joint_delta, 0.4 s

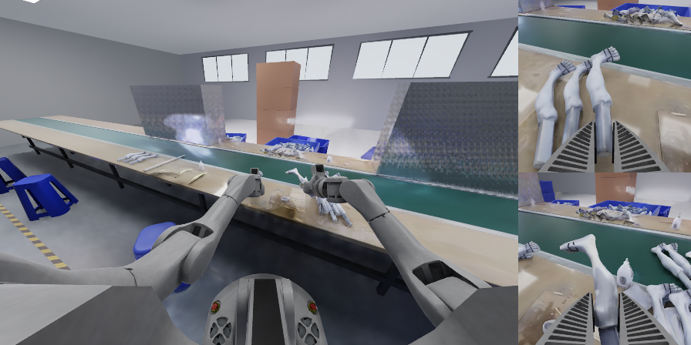R joints -65 -25 -14 -103 46 -52 -27, 493 -225 122, 87 3 -50, 3 -100 0, 34. L joints 48 -5 22 -66 -25 45 29, 545 44 55, 80 -2 -60, -4 -100 -1, 22. Base. Camera -242 26 583, 89 0 -46, 0 -100 0

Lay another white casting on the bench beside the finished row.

R500500500500500500500466 L545490517389504523538478 B500500500
